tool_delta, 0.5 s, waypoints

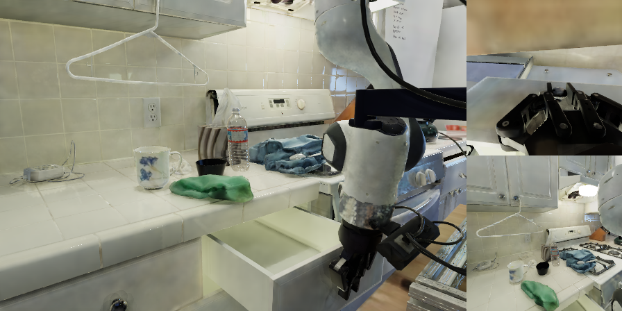R 228 382 554, -2 98 19, -78 11 -62, 31. Camera 249, 0 20 98, 100 0 0

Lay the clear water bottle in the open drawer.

R488499422501499502527
